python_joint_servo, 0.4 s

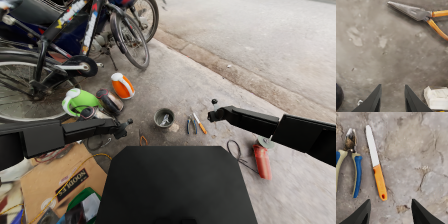R joints -34 45 75 -85 -69 -29 42, 507 -280 150, 25 4 -97, 19 -98 1, 50. L joints 36 -52 -89 76 50 -10 -39, 410 341 96, 2 -5 -100, -78 -63 1, 28. Torso joints 329. Base. Camera 217 24 752, 49 1 -87, 0 -100 -1
right.servo_j([-0.587, 0.786, 1.311, -1.479, -1.200, -0.509, 0.734])
right.gripper.move(0.050)
left.servo_j([0.620, -0.905, -1.561, 1.322, 0.880, -0.177, -0.673])
left.gripper.move(0.028)
torso.move(0.329)
base.move(0.000, 0.000, 0.000)

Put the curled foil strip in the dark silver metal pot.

left.servo_j([0.589, -0.955, -1.571, 1.275, 0.877, -0.208, -0.598])
left.gripper.move(0.034)
